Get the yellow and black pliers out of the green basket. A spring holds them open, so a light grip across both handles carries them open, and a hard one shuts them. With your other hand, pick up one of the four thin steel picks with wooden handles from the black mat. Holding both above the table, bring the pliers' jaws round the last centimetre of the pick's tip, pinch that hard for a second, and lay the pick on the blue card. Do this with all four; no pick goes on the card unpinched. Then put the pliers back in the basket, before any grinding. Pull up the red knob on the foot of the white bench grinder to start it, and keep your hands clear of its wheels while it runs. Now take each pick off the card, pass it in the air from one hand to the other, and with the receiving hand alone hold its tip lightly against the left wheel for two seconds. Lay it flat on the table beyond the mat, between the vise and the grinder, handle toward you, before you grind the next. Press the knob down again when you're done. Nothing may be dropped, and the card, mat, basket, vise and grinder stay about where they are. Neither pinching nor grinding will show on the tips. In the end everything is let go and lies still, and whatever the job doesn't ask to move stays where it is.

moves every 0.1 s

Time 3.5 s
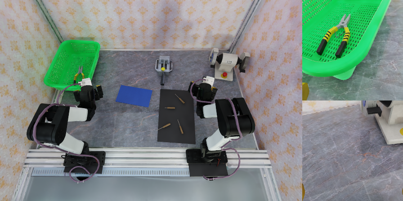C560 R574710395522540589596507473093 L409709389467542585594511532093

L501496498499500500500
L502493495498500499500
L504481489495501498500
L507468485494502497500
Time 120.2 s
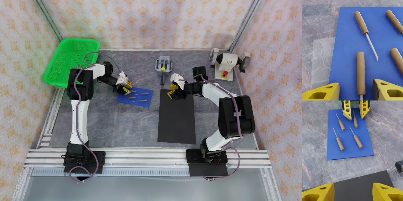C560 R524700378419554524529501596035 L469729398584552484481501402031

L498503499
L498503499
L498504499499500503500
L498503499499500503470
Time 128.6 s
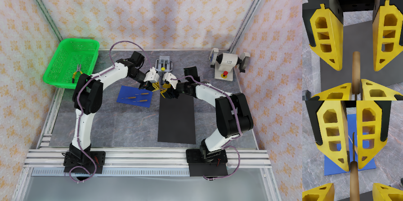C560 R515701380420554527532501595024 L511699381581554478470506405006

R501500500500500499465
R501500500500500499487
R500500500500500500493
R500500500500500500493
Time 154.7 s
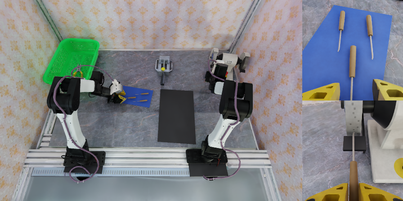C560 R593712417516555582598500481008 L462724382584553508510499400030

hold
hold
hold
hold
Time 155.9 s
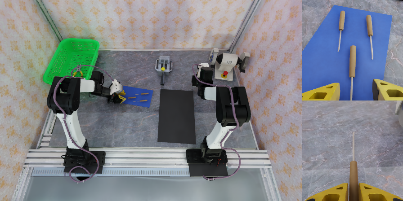C560 R567712412503556583600498497008 L462724382584553508510499400030

R435523524500495501493
R447526533502497501493
R472529536503501502493
R491531532503504502493
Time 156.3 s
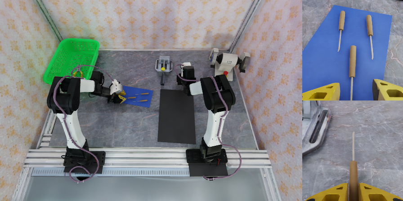C560 R549724423496557582600498506008 L462724382584553508510499400030

R502523520503505502493
R503515510503504501493
R504504503503504501493
R504498502503504501493
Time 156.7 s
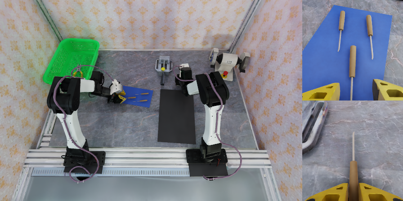C560 R548730426496556583600498506008 L462724382584553508510499400030

R504499500502504501493
R504499499501503501493
R504500498501503501514
R504501498500503501510
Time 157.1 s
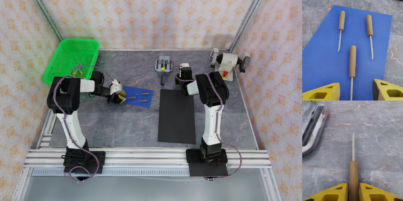C560 R548729427496555584600498505014 L462724382584553508510499400030

R504501498500503501508
R503503497
R502503497
R502503496
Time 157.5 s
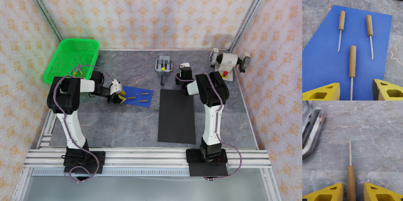C560 R549728427498554584600499503018 L462724382584553508510499400030

R501504496
R501496492
R501489489
R497469475499495500500
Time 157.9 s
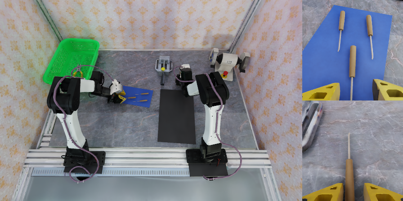C560 R549730425498556583600499503018 L462724382584553508510499400030

R493449462500489500500
R484443448501476500504
R473447443502463500500
R467464435499453499506
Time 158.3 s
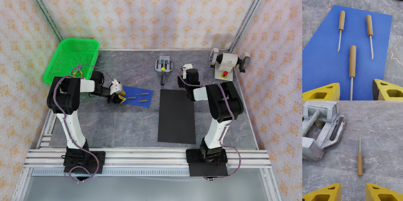C560 R547713411483552584598500520022 L462724382584553508510499400030

R465477430497449498500
R461479425496446498506
R458476422497444499500
R457477422497443500505
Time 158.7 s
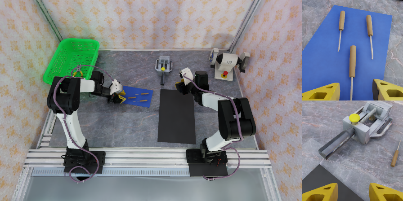C560 R538704394449553568579498561029 L462724382584553508510499400030

R458480422496444500500
R459486439496449501500
R459484457497455502500
R465486472499465503500
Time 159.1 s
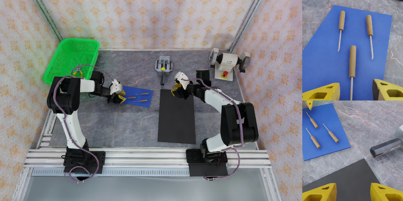C560 R529700382428555542548497588031 L462724382584553508510499400030

R472494478497473503500
R480498478495481503500
R487496481496487504500
R490492483497490504500
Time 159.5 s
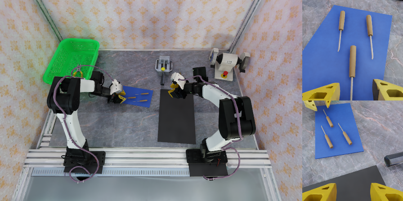C560 R525701381424556531536497593031 L462724382584553508510499400030

R491492485497491504500
R491492486497492504500
R491491487497493505500
R492493488497494504500
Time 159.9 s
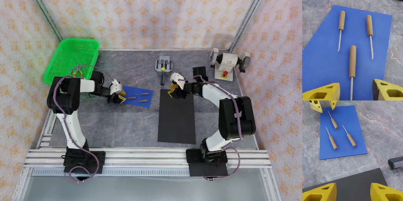C560 R524700379422555528533498594031 L462724382584553508510499400030

R494495490497495503500
R496496493498497502500
R499498496
R500499498
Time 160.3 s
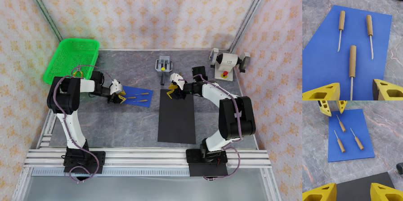C560 R523699377419554524529501596031 L462724382584553508510499400030

hold
hold
hold
hold
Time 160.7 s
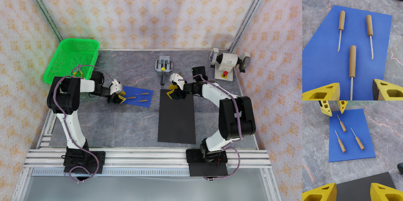C560 R523700377419554524529502596031 L462724382584553508510499400030

hold
hold
hold
hold
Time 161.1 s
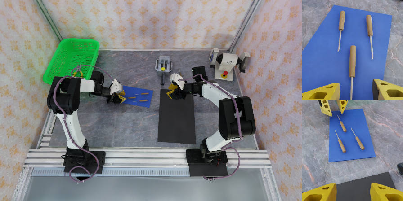C560 R523700377419554524529502596031 L462724382584553508510499400030

hold
hold
hold
hold
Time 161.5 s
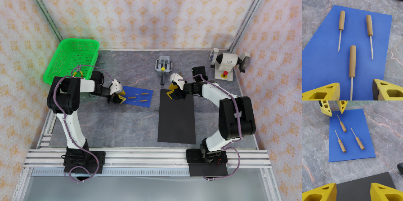C560 R523699377419554524529502596031 L462724382584553508510499400030

hold
hold
hold
hold
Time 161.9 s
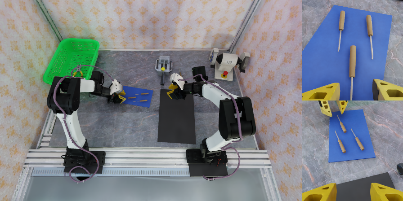C560 R523699377419554524529501596031 L462724382584553508510499400030

hold
hold
hold
hold
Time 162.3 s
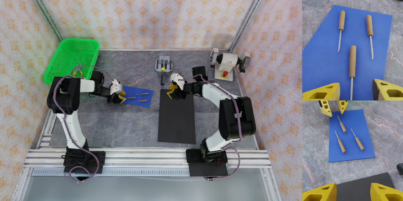C560 R523699377419554524529501596031 L462724382584553508510499400030

hold
hold
hold
hold
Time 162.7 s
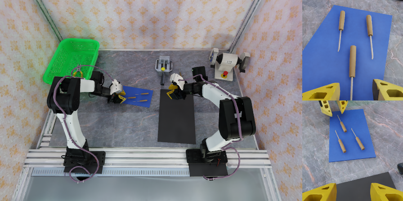C560 R523699377419554524529502596031 L462724382584553508510499400030

hold
hold
hold
hold
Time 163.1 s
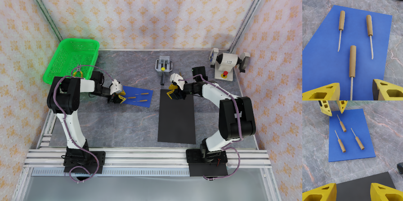C560 R523699377419554524529501596031 L462724382584553508510499400030

hold
hold
hold
hold
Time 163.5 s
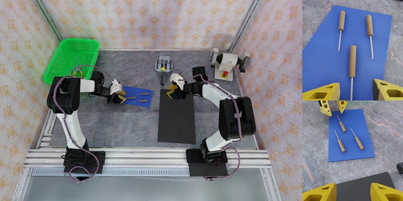C560 R523699377419554524529501596031 L462724382584553508510499400030

hold
hold
hold
hold
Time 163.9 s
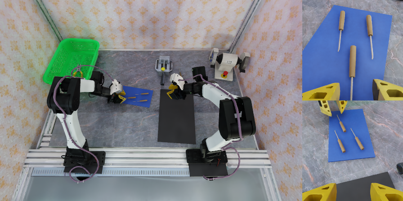C560 R523699377419554524529501596031 L462724382584553508510499400030

hold
hold
hold
hold
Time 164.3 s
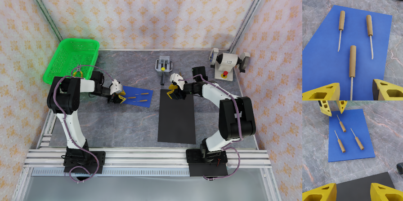C560 R523699377419554524529501596031 L462724382584553508510499400030

hold
hold
hold
hold
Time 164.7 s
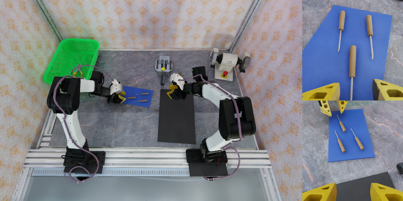C560 R523699377419554524529501596031 L462724382584553508510499401030

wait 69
L508500502
L515500504
L519500505500501500500
L522500506
L516506506
